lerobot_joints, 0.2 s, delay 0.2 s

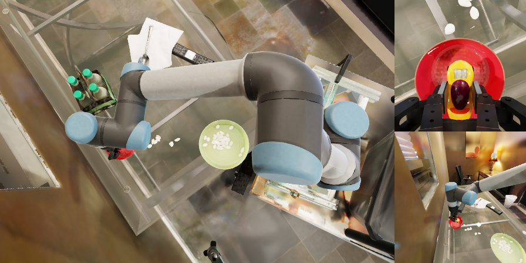R joints -162 -51 80 -119 -90 -197, 635 349 79, 0 0 -100, -58 82 0, 28. Camera 335 338 975, 7 -15 -99, -91 -42 0
{"j1.pos": -161.8, "j2.pos": -50.8, "j3.pos": 79.5, "j4.pos": -118.7, "j5.pos": -89.9, "j6.pos": -197.1, "grip.pos": 32}

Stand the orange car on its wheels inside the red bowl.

{"j1.pos": -161.9, "j2.pos": -47.3, "j3.pos": 81.5, "j4.pos": -124.0, "j5.pos": -89.9, "j6.pos": -197.1, "grip.pos": 0}
